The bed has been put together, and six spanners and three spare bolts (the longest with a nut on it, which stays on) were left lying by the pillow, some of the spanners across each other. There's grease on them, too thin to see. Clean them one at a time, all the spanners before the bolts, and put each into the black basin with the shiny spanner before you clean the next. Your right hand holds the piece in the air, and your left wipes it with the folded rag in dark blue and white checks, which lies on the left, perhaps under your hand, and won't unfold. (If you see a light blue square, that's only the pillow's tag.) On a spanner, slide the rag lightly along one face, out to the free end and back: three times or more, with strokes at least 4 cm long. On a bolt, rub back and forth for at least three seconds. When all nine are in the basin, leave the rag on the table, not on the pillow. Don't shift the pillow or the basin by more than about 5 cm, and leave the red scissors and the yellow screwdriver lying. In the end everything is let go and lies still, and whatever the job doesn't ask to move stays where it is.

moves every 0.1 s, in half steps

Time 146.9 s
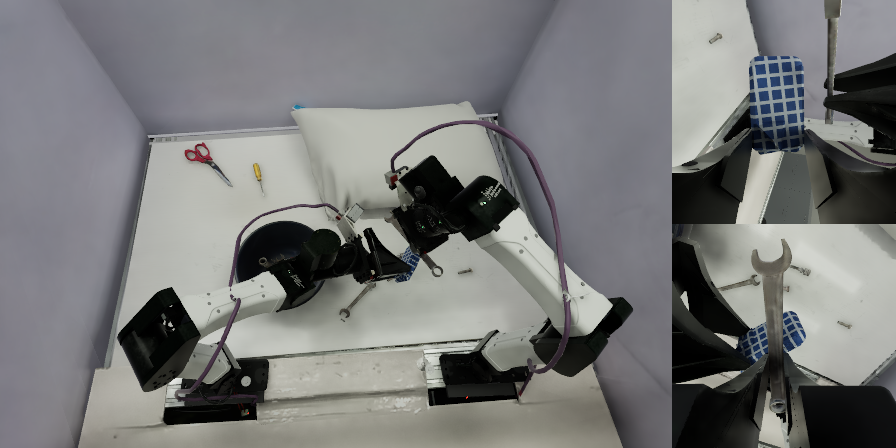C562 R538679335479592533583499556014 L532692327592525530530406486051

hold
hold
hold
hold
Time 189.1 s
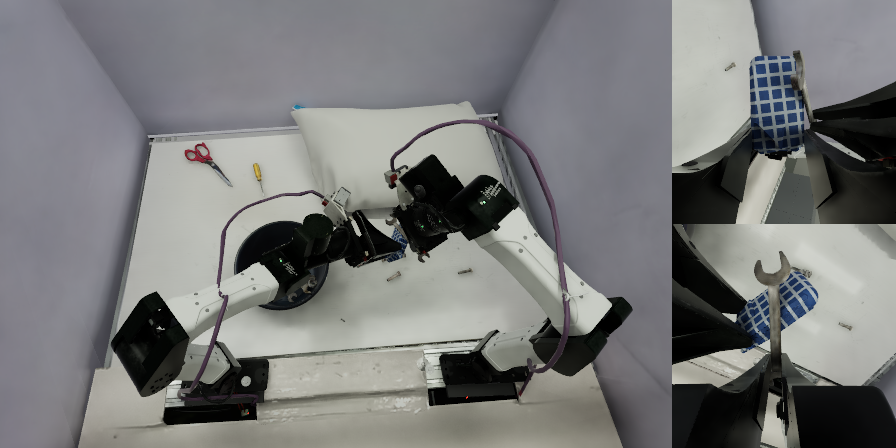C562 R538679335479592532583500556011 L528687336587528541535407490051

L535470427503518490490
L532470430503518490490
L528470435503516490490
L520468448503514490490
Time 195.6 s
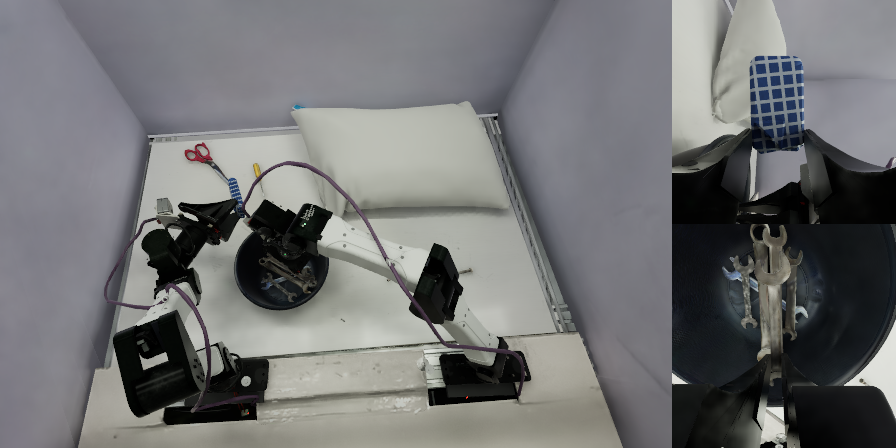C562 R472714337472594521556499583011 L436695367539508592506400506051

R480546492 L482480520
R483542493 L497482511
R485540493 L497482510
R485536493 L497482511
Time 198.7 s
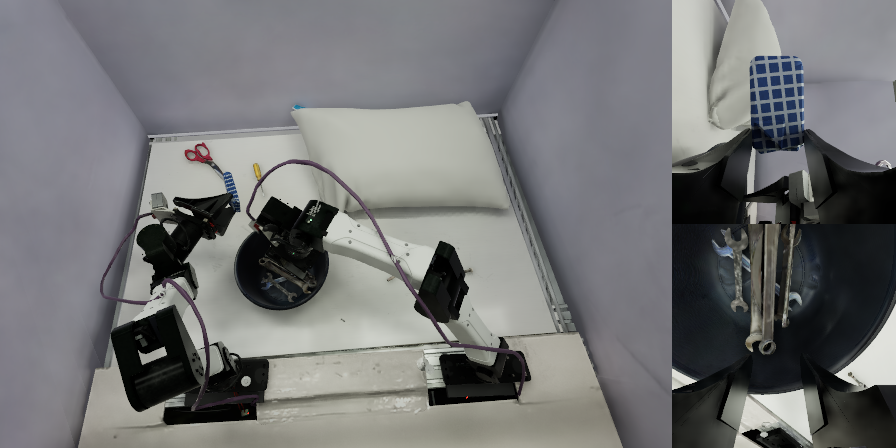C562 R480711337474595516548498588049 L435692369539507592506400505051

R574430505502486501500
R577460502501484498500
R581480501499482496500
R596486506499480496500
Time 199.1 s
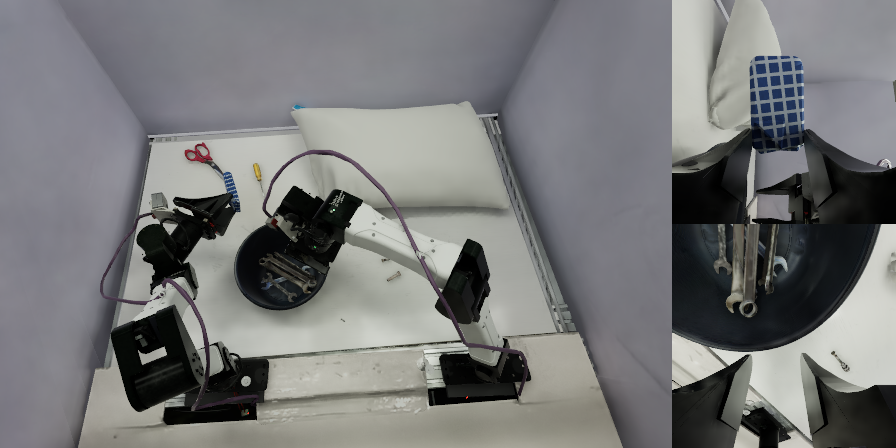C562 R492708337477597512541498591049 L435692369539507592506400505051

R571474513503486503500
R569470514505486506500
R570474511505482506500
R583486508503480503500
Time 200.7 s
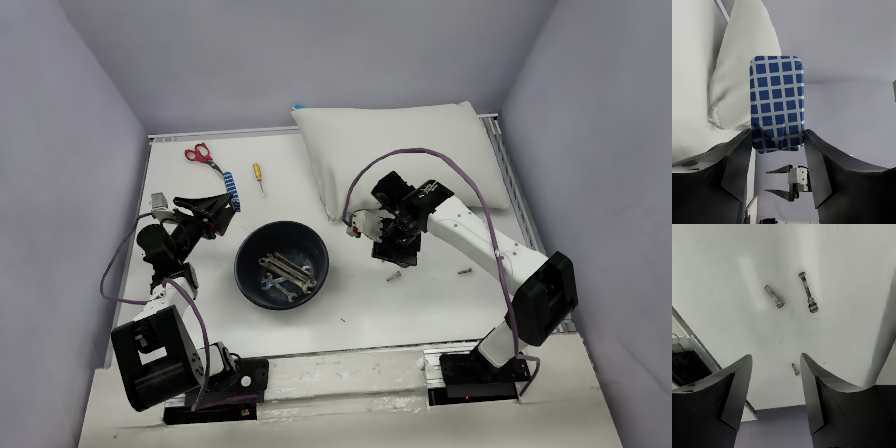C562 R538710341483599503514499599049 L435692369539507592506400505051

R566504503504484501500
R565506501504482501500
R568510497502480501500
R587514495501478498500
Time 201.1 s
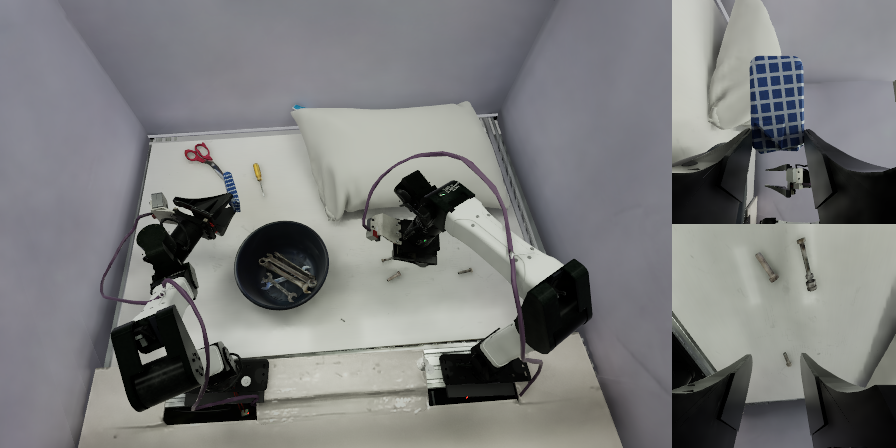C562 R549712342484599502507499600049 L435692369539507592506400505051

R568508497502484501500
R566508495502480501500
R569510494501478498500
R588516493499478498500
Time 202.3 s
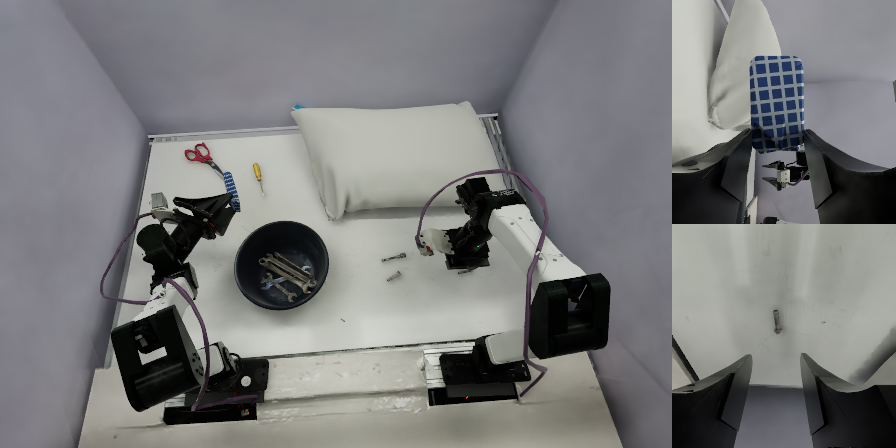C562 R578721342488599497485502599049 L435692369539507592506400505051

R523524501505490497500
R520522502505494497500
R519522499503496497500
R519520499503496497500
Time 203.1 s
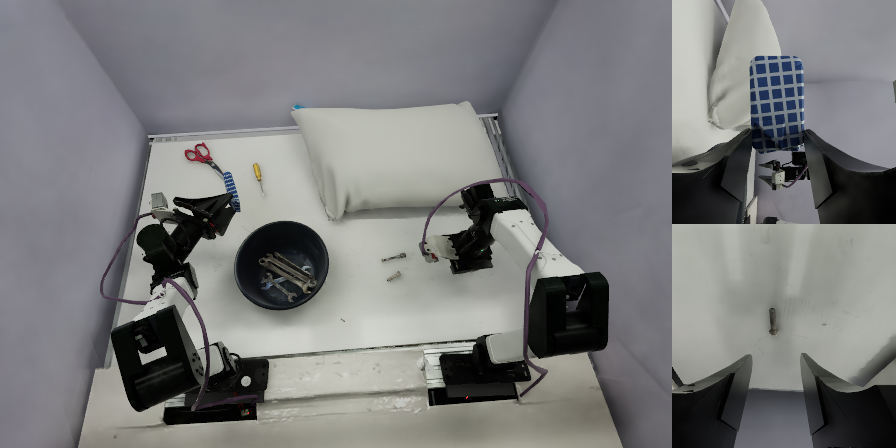C562 R582725343489599498479499598049 L435692369539507592506400505051

R510508495
R511508493
R509508492
R509508492
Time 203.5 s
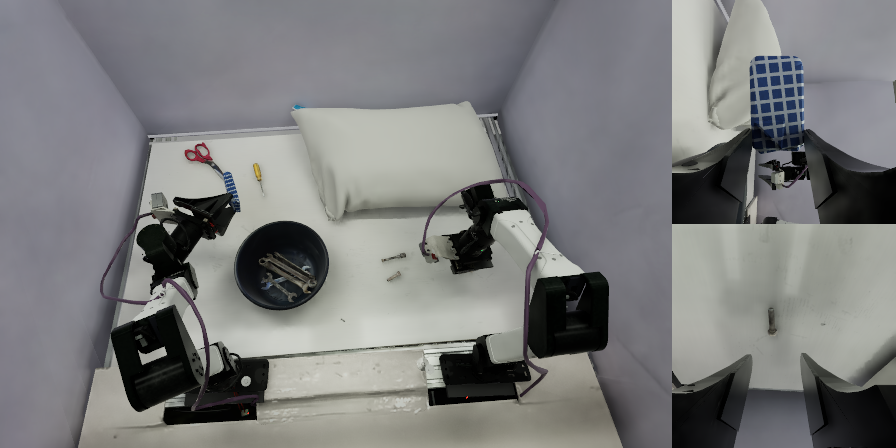C562 R582726343489599498478499598049 L435692369539507592506400505051

R509506492
R506504495
hold
hold
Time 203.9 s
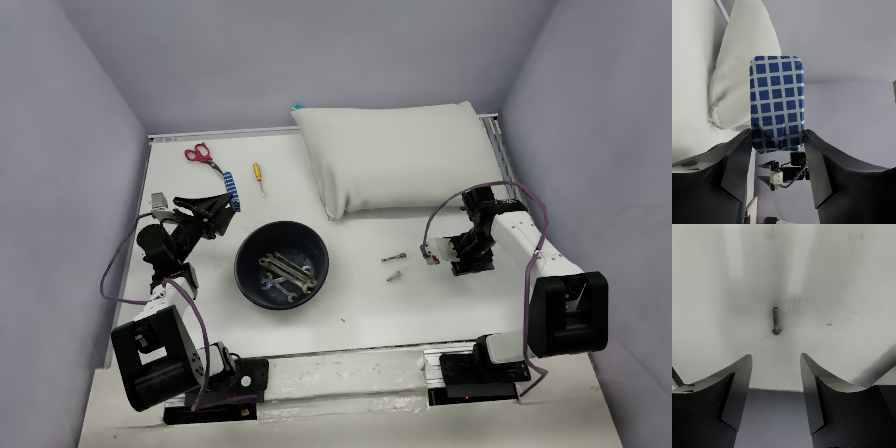C562 R583727342490600498479500598049 L435692369539507592506400505051

hold
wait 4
R494516498
R491534495
R489548495500498500500
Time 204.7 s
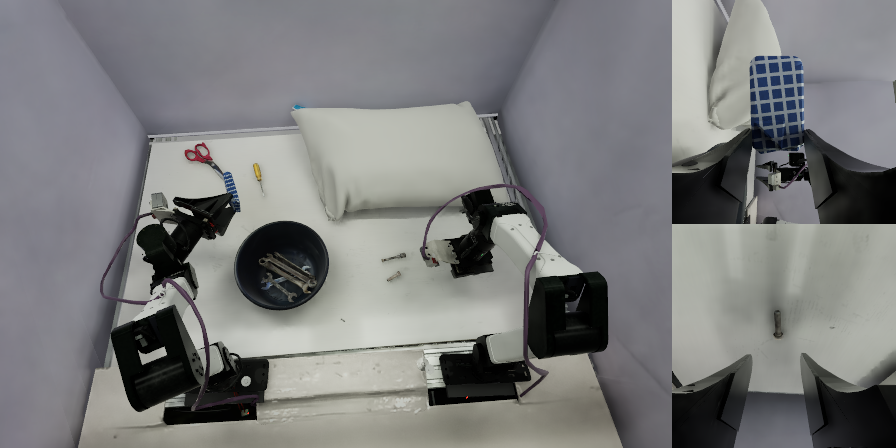C562 R583730341490600497479500598049 L435692369539507592506400505051

R490548499
R490542505
R491536508
R491530508500498500500
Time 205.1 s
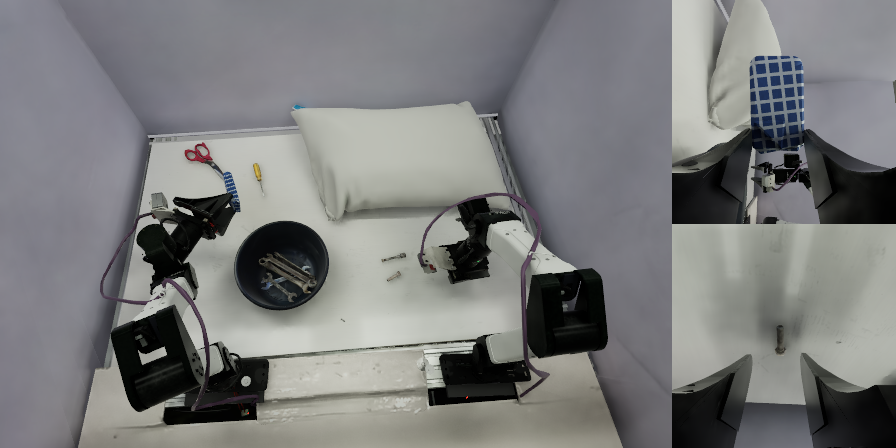C562 R582735340490600499478499597049 L435692369539507592506400505051

R492528506
R493526504
R494528500
R496528501
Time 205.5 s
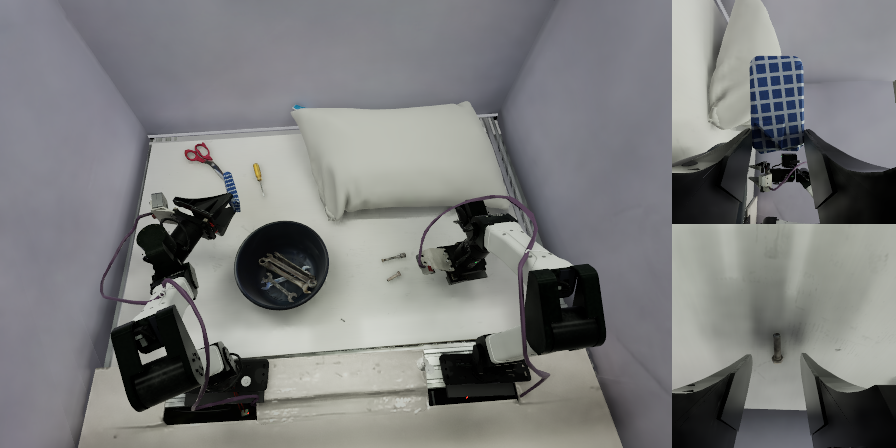C562 R582737341490600499477498597049 L435692369539507592506400505051

R496528501
R496522501
R496516499
R496510499
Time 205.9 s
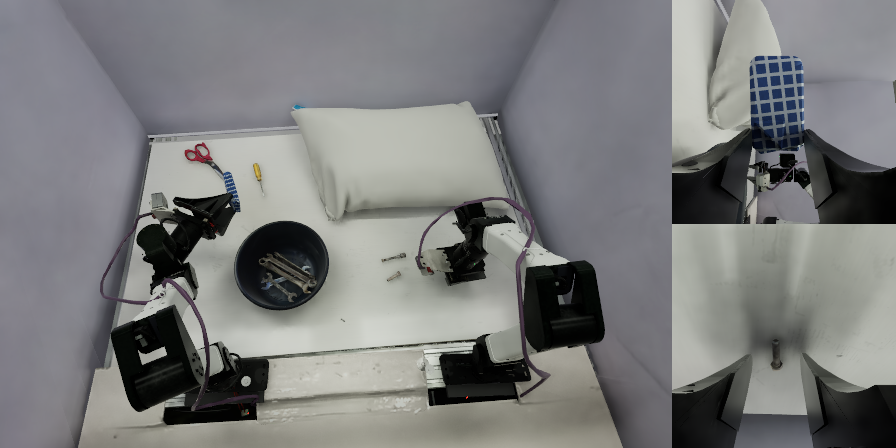C562 R582740341490600500477498597049 L435692369539507592506400505051

R494510498
R495510496
R495510496
R497508495
R497506497
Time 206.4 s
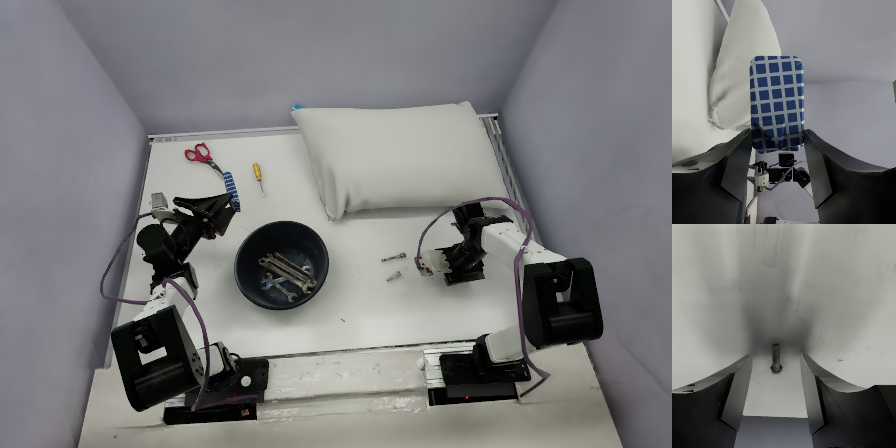C562 R582740341490600499477499597049 L435692369539507592506400505051

hold
R499500498498502499460
R500500500500502500460
R500500500500502500462
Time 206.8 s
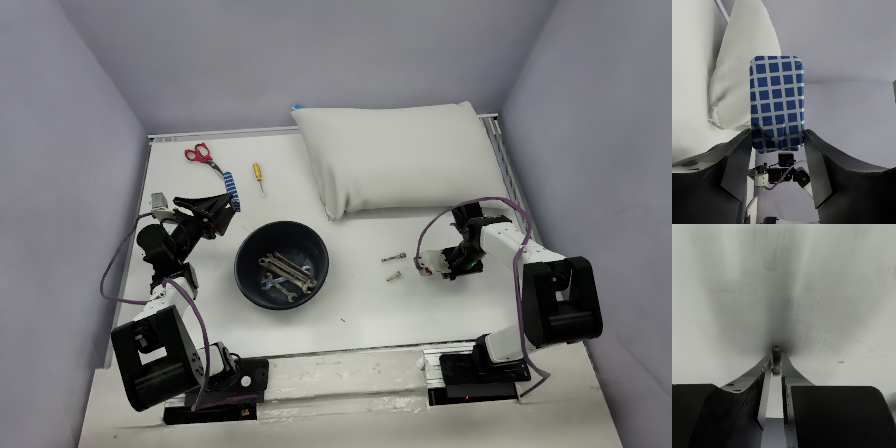C562 R581741341490600498477500597009 L435692369539507592506400505051

R502500501500500500489
R500498500500500500493
R500498500500500500494
R500498500500500500494
R502476501 L526500489500508500490
R500454500 L553500476500516500490
R498432501501510504494 L577502465500524500490
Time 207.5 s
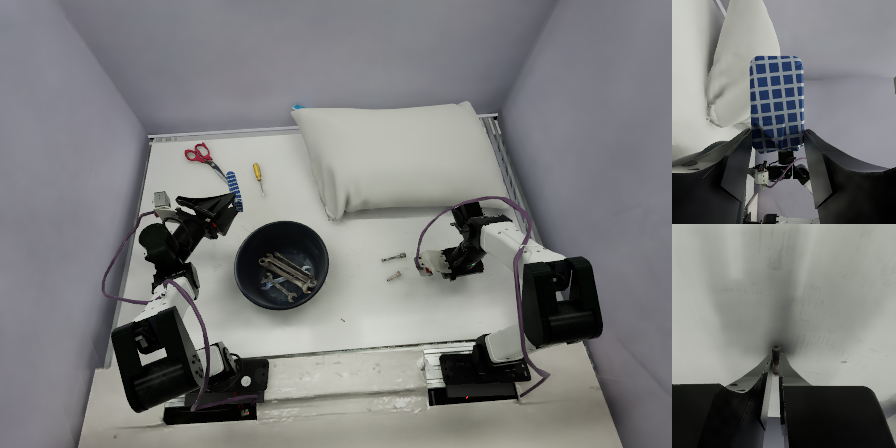C562 R581740340491599496478502597007 L438691368542505590507400503051

R494412507506520508494 L591504454500530500490
R492404506509528511494 L593518449494530498490
R492428498505524510494 L565528459490522497490
R488432492502528513494 L565530459489522497490
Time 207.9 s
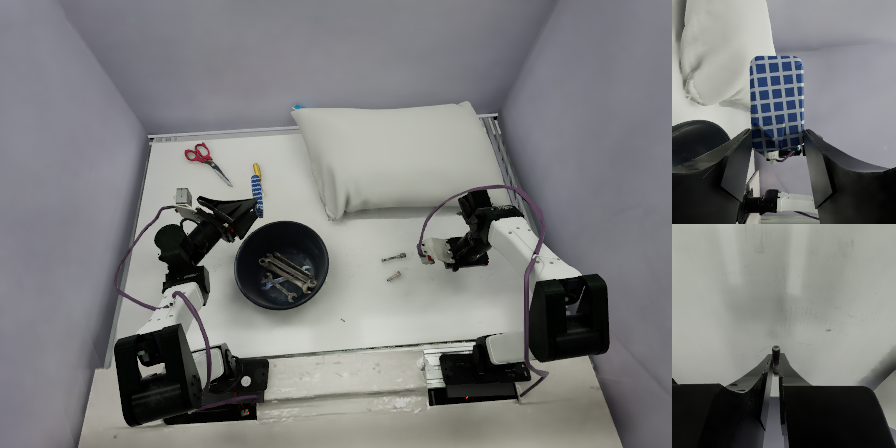C562 R581729342489599502487497599007 L451689363555503584508400498051

R483432493500530513494 L569530458489522497490
R478418497504534516494 L583528452488526498490
R481428501506528514494 L567526458490522499490
R474430496506528514494 L562526460490518499490
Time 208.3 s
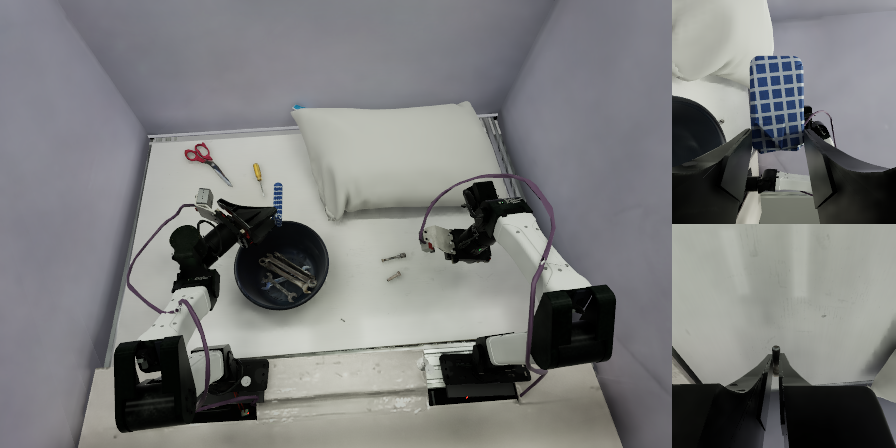C562 R579721342485599504501496600007 L462688358566503575507400497051

R467432492504530516494 L564530461490518499490
R460424494506534516494 L578534455487524500490
R463434497506526514494 L559530464487518500490
R459434496508528515494 L554528466489516501490
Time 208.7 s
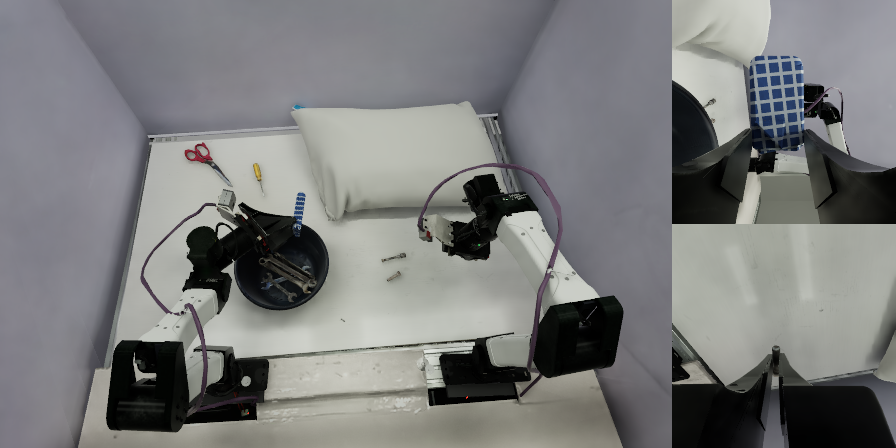C562 R576714341482598508513495599007 L473689353575503566507400497051

R456436493506530516494 L558526465489516501490
R447428495507534517494 L575526460491520502490
R457436497507528517494 L558526467491516502490
R455438497507530517494 L554526473491514502490
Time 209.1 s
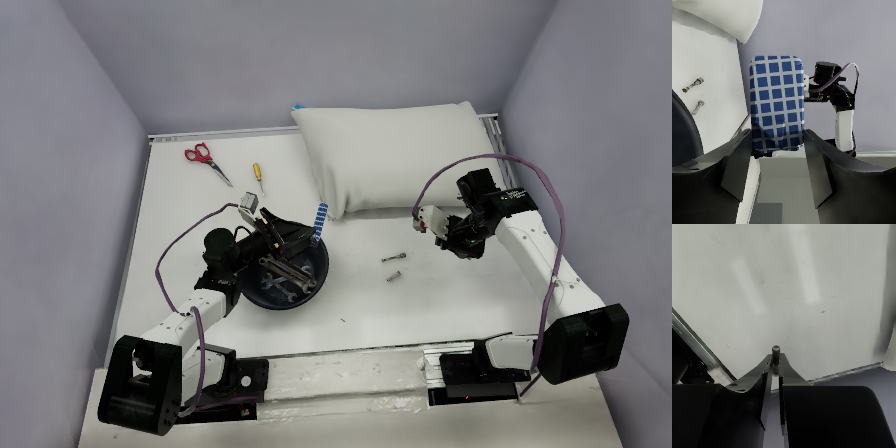C562 R570707340480597511525494597007 L484689347583503556507400496051

R451438496507532517494 L558526476491514502490
R442432497509536517494 L574522470493520502490
R452440498510528516494 L559516476496516501490
R458438500510532516494 L556504481500514500490
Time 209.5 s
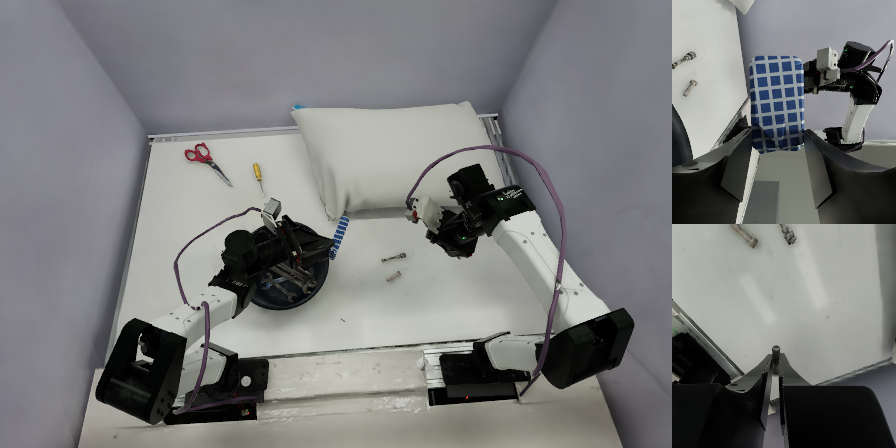C562 R562701339476596515539495592007 L495693341589507545508400500051

R458438500511534514494 L560494481502514499490
R449430501511536514494 L576492475502520499490
R458440502511528512494 L560494481502516499490
R462440501511532514494 L559496484500514500490
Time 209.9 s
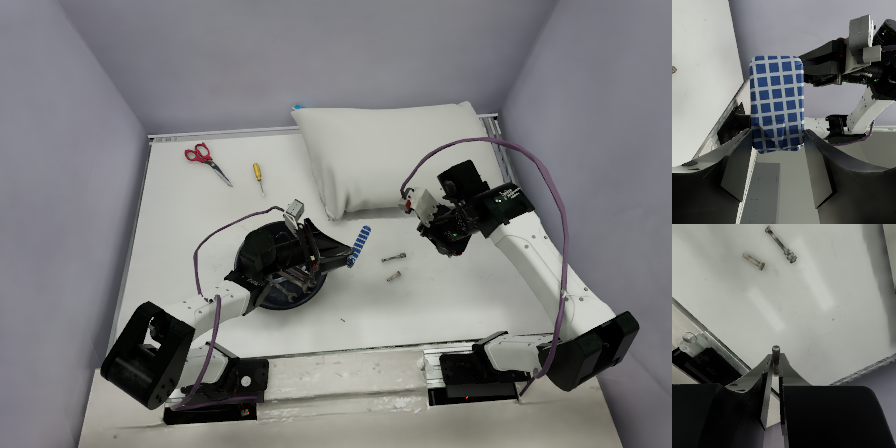C562 R555694339474594520550495586007 L506693336594507534508400499051

R462442501509536513494 L562492481501516498490
R453432503511538514494 L578490478501520498490
R461440505511530512494 L563494479501516498490
R462442507509534513494 L560492482500516500490
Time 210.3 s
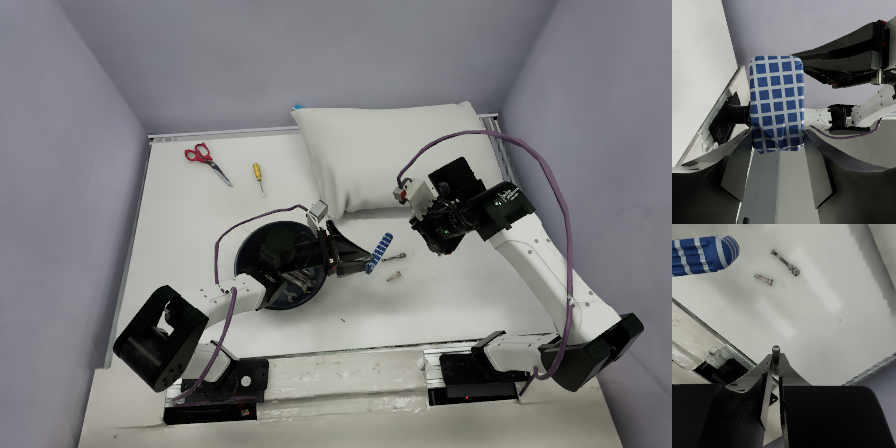C562 R549688338472592526560496580007 L516692332597507524507400498051

R465448506507534511494 L557488484500516500490
R460446507509534511494 L565484484500518500490
R461448505509530511494 L560492482499516502490
R469452507509530511494 L542502486497512503490
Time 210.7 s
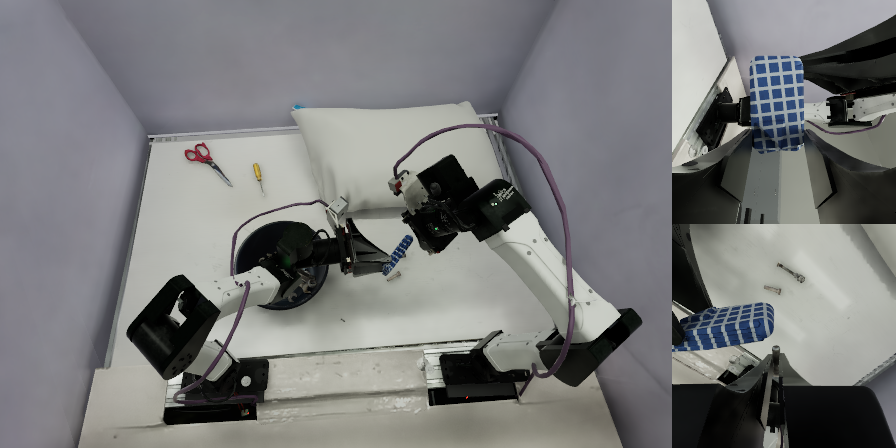C562 R542682337473591531571498570007 L526688330599504515505400495051

R474456509510528509494 L530508490494508505490
R478458510510524509494 L523508494494508505490
R474460511509520511494 L523508492494508505490
R473462513509516511494 L522504490497508503490
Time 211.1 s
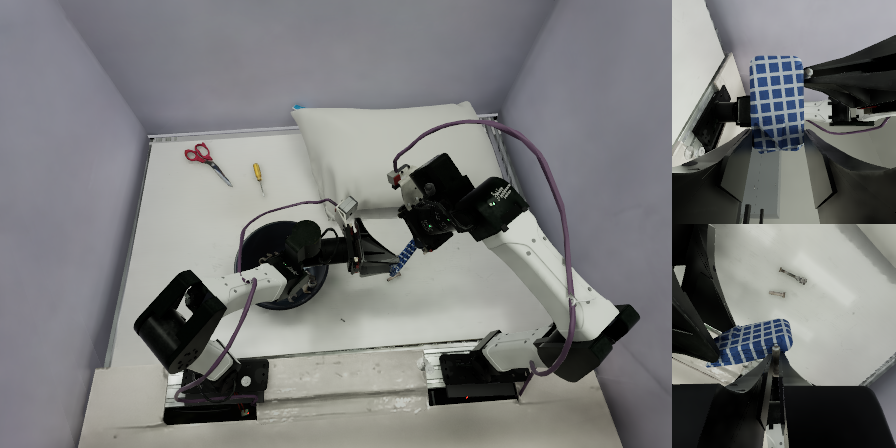C562 R539679337474590534578499563007 L529688329599505513505400495051

R479466513510516509494 L517506491497506503490
R482466511508514507494 L516506490497506503490
R484466510510514507494 L515504492497506503490
R486466512510512507494 L514504494497506503490
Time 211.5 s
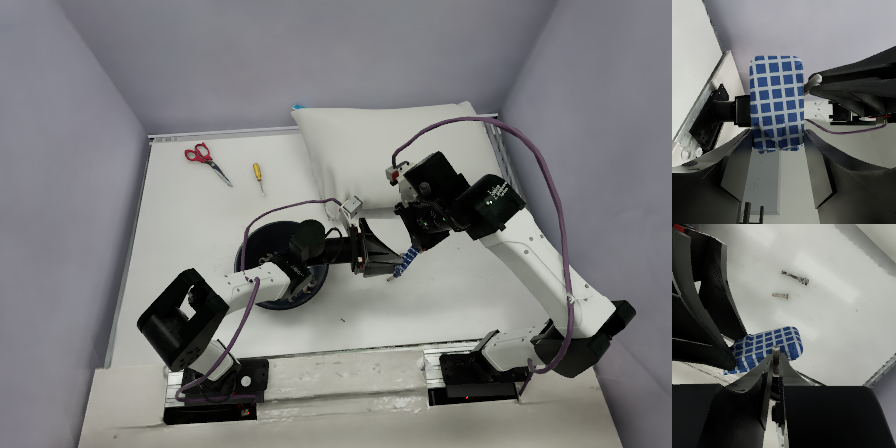C562 R538677336476590535581499559007 L531687329599505511505400495051

R486472512510508507494 L511506493497506503490
R487474515510506509494 L509508492497506503490
R487476515510504509494 L507508492497506503490
R489476515510502507494 L505506491497506503490
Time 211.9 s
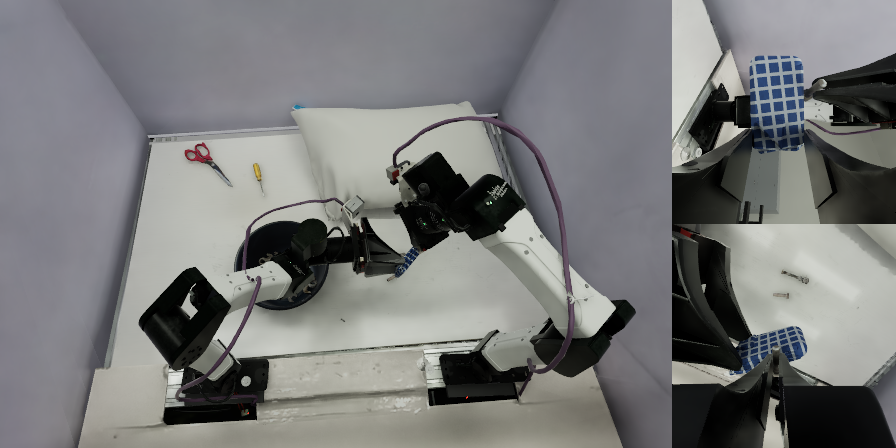C562 R537676336477590536583499556007 L532688329599505510506400495051

R489476515510502507494 L504506493497504503490
R489476515510502507494 L504506495
R492480514510502507494 L501506496
R492486512507502504494 L500506500
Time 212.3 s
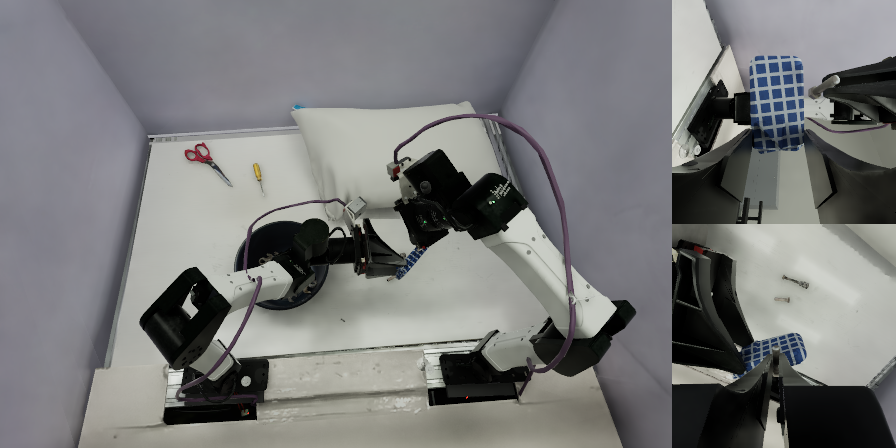C562 R537674337475589538583500556007 L532688328599506508506400496051

R495492509505500504494 L499506502
R498494506 L499504502
hold
hold
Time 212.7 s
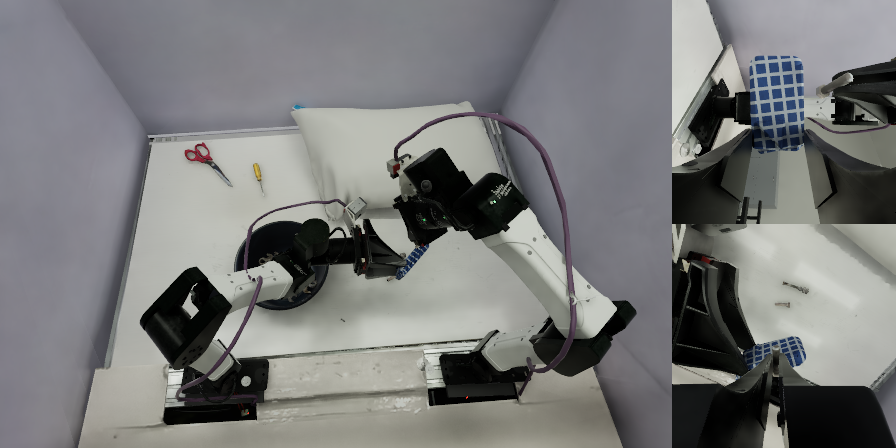C562 R536673338474588540583500555007 L532688328599507508507400497051

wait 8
L499484502
L498466506
L509450517
L521432527
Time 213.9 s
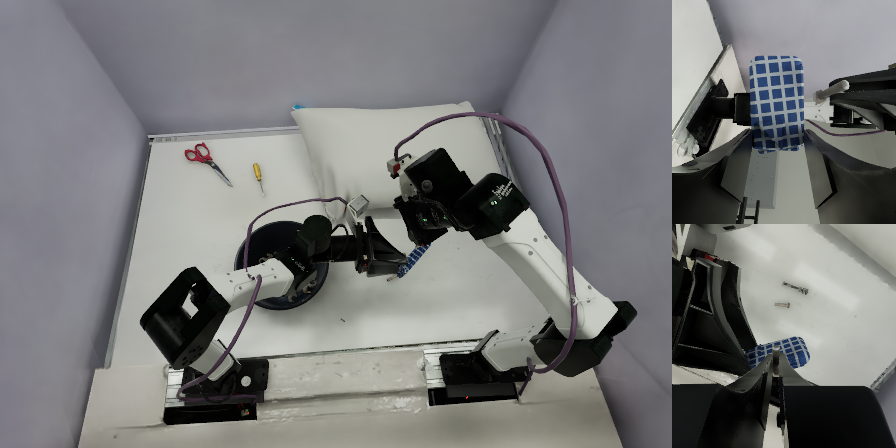C562 R536673338474587541583499556007 L534686329599508508508400498051

L529442534
L533462537
R497508497 L513466519504498493490
R495510496 L490468493507498492490
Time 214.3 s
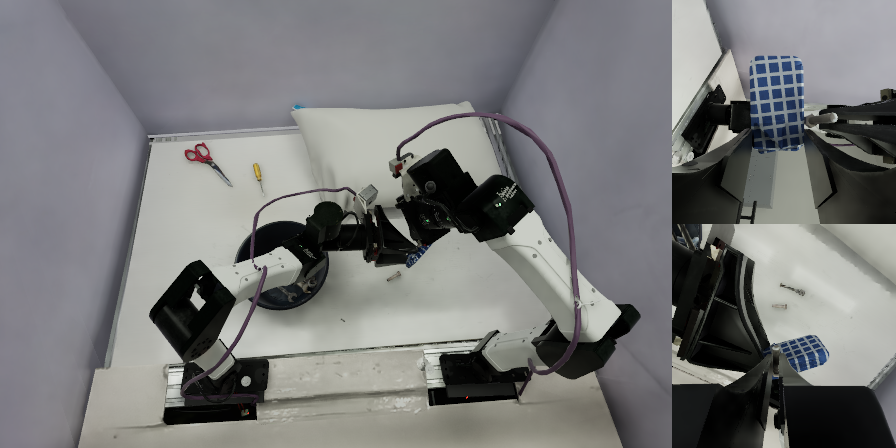C562 R537672338473587542583498556007 L538684333599511507511401500051

R494510498 L469468472507498492490
R496510499 L458468460507498492490
R500508500 L452466452507500492490
R504506501 L452464450507500490490
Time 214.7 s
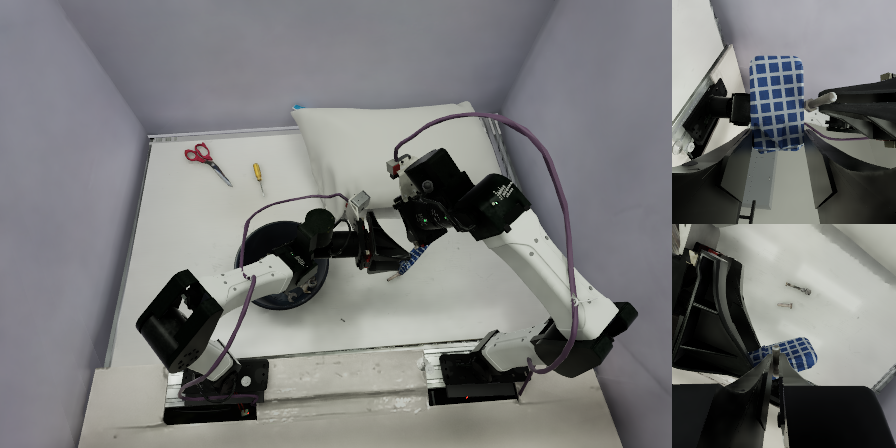C562 R535673338472587539582501557007 L533684329599512509512401501051

R506502502 L452464450509500490490
R506502502 L455466449509502490490
R505502504 L478468477507502490490
R505500504 L502468501509502490490
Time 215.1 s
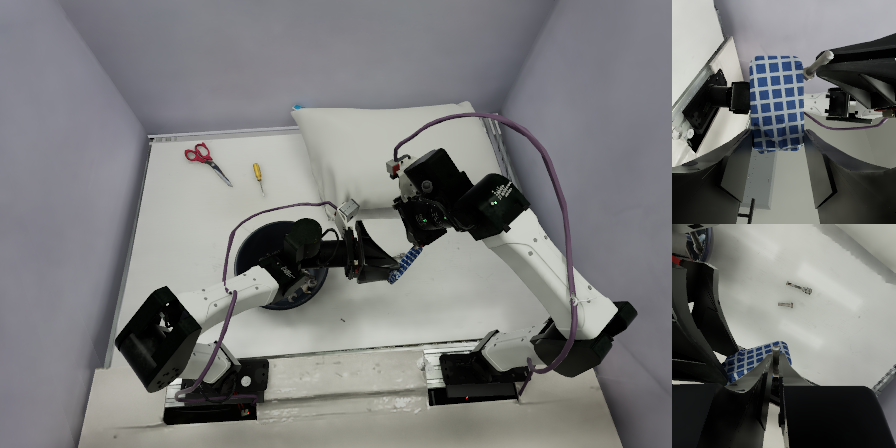C562 R535673338472588539583501556007 L528684324599512509512401501051

R506500502 L523468521510502488490
R506500502 L534468533510502488490
L540466539510502488490
R497496497 L540464539510502488490
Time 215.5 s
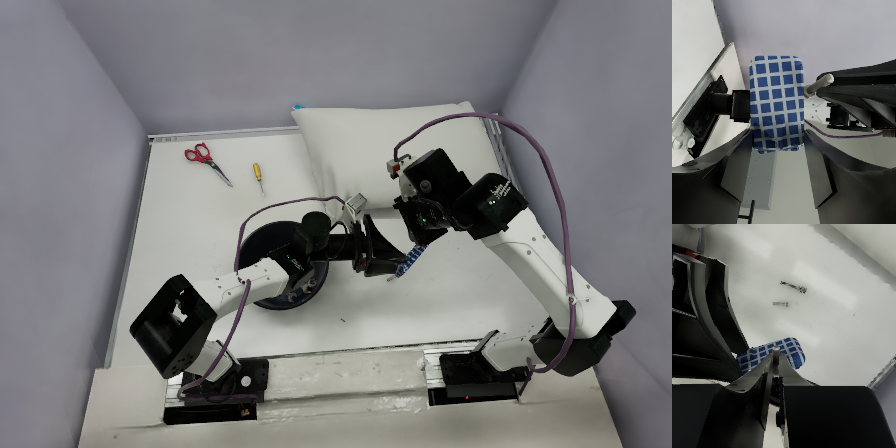C562 R536674338475588540583498555007 L533685328599512509512401501051

R497496497 L538462539510502488490
R495496496 L538460539510502488490
R495496496 L514460515510502488490
R495496496 L490458491510502486490
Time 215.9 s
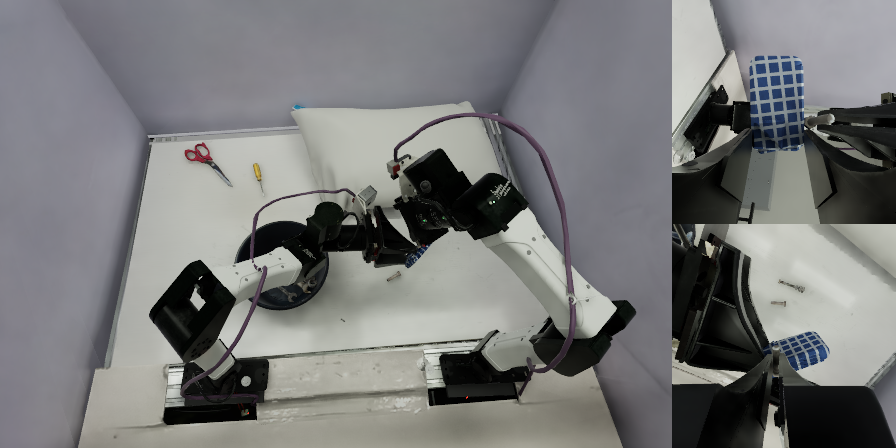C562 R537674338476588541583497555007 L538686333599513509512401501051

R494496498 L470456468510502486490
R494496498 L457458456510502486490
R498496501 L451458448510502488490
R501496502 L451458448510502488490
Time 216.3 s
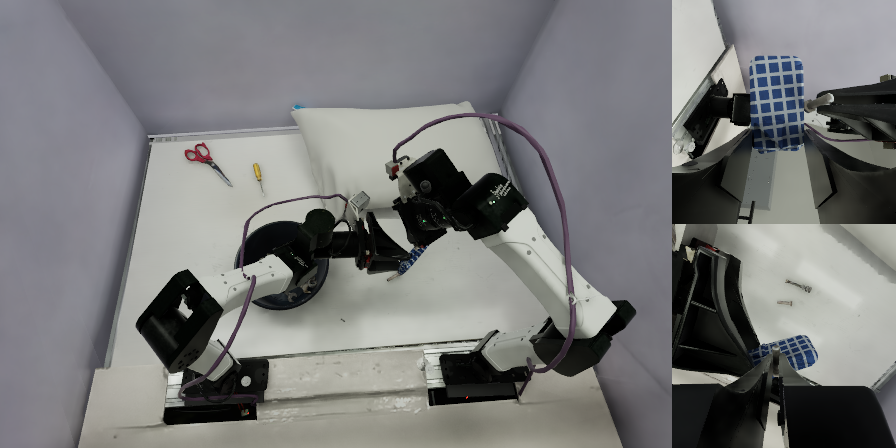C562 R535674337473588538582501557007 L534685329599512509512401501051

R503496505 L453460448510502488490
R505496504 L455462449510502488490
R505498504 L479464473510502488490
R507498504 L502466501510502488490
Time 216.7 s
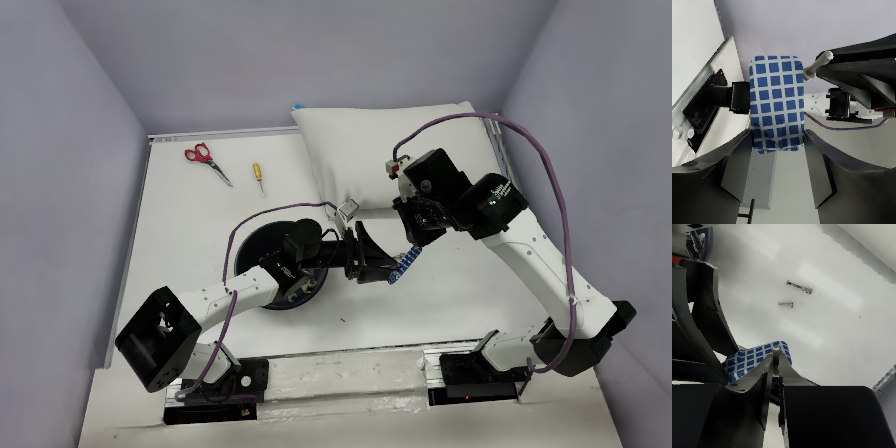C562 R535673338472588539583501556007 L528684324599512509512401501051

R506498502 L523466521510502488490
R506500502 L533466535510502488490
L540466539510502488490
R499500496 L540464539510502488490
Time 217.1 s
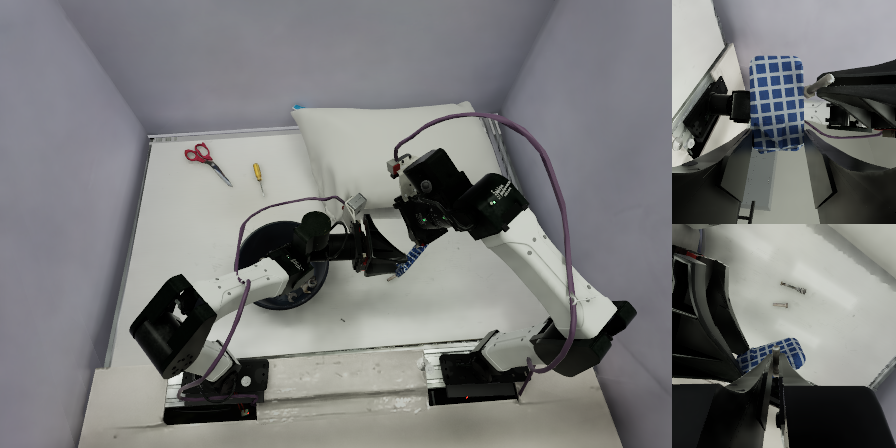C562 R536673339475588541583498555007 L533685329599512509512401501051

R497500495 L539464537510502488490
R495500494 L539462537510502488490
R495500494 L513462512510502488490
R495502496 L491462489510502488490
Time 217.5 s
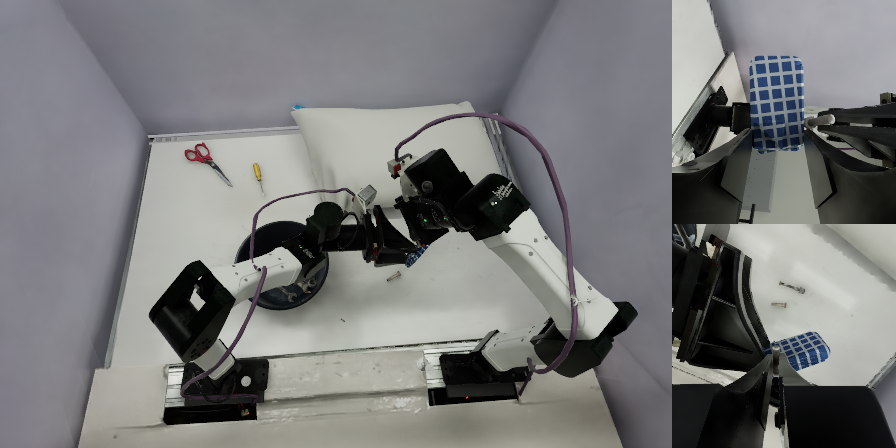C562 R537673338475588541583498555007 L538685334599512509512401501051

R495502496 L471460466510502488490
R495502496 L458460454510502488490
L451462448510502488490
L451462448510502488490
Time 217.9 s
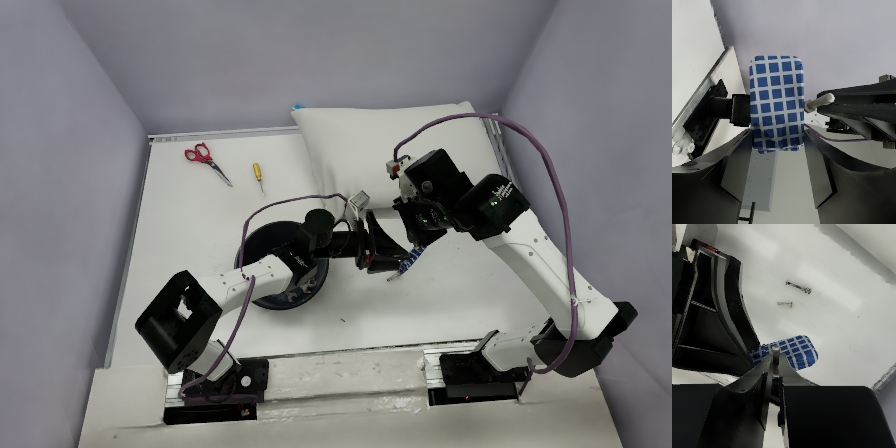C562 R535673337472588539582501557007 L533685329599512509512401501051

R505500504 L453464448510502488490
R505502504 L455466449509504490490
R505502504 L478466475507502490490
R507502504 L502468501507502490490
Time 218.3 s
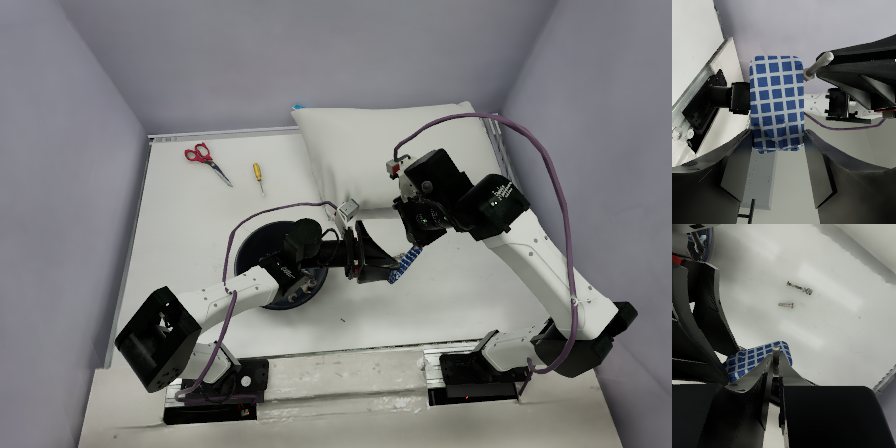C562 R535673337472587539583501556007 L528684324599512509512401501051

R507502504 L523470520509502490490
R506502502 L534468533510502488490
L540468539509502490490
L540468541510502488490
